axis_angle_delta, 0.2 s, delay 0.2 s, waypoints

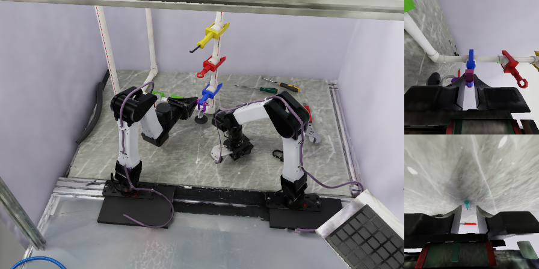R 232 -125 22, 14 -13 -98, 75 66 2, 39. L 371 97 153, 93 -37 1, -2 -1 100, 19. Camera -740 -45 1165, 67 7 -74, 9 -100 -1

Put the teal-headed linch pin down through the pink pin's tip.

right position: 0.0 -0.6 -0.8; rotation: -0.60 0.62 -0.51 1.3; gripper: 3.9
left position: 0.0 0.0 -0.1; rotation: -0.81 -0.01 0.59 0.6; gripper: 0.0
